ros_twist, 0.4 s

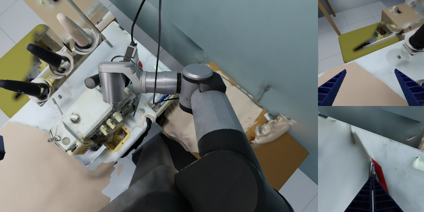R 408 -254 32, 31 -42 -85, -82 -58 -1, 5. L 437 331 230, 78 -19 -60, -26 -97 -3, 103. Camera 169 -201 727, 2 -4 -100, -60 -80 2

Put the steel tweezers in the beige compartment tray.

right_twist: {linear: {x: -0.059, y: -0.007, z: -0.001}, angular: {x: 0.04, y: 0.03, z: -0.20}}
right_gripper: {position: 0.000}
left_twist: {linear: {x: 0.000, y: 0.000, z: 0.000}, angular: {x: 0.00, y: 0.00, z: 0.00}}
left_gripper: {position: 0.103}
